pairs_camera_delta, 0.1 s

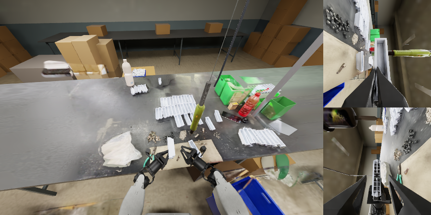R 128 256 662, -71 -49 50, 1 71 70, 54. L 43 273 662, 70 -50 51, 1 -71 -71, 4. Base. Camera 804, 0 -71 -70

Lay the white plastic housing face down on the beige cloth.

R: position x=+0 y=+0 z=+3 rotation rx=-0.1 ry=+0.3 rz=+0.2 grip=-9 | L: position x=+0 y=+0 z=+0 rotation rx=+0.0 ry=+0.0 rz=+0.0 grip=-4 | base forward=+0 left=+0 turn_left=+0.0
